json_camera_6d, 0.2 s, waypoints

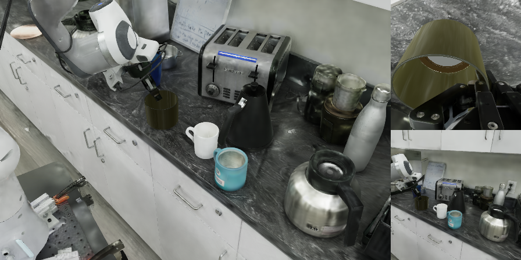R -124 -110 1148, 34 62 70, -38 -59 71, 7. Camera 925, 0 -76 -65
{"arm": {"position": [-0.124, -0.110, 1.148], "rotation": [-0.857, 0.514, -0.035, -0.384, -0.592, 0.709], "gripper": 0.007}}

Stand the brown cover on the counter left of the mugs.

{"arm": {"position": [-0.127, -0.111, 1.149], "rotation": [-0.857, 0.515, -0.031, -0.384, -0.597, 0.705], "gripper": 0.035}}
